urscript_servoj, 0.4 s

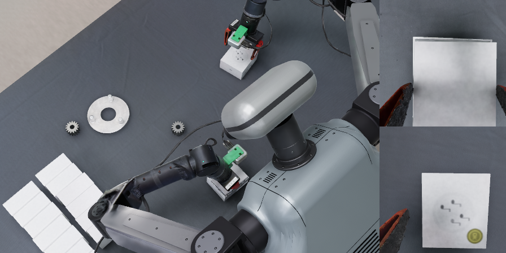R joints 28 132 -97 12 -72 -72, 478 -317 91, -8 33 -94, 97 22 -1, 91. L joints -8 158 -41 35 84 -23, 194 9 65, -10 -35 -93, -99 2 10, 76. Camera -81 399 1390, 32 -28 -90, -66 -75 0
servoj([0.4933, 2.3008, -1.6883, 0.2038, -1.2492, -1.2619]) # right
rq_move(1) # right
servoj([-0.1371, 2.7608, -0.7176, 0.6090, 1.4731, -0.4002]) # left
rq_move(43) # left

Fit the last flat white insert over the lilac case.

servoj([-0.1294, 2.7823, -0.7258, 0.6358, 1.4924, -0.4013]) # left
rq_move(158) # left
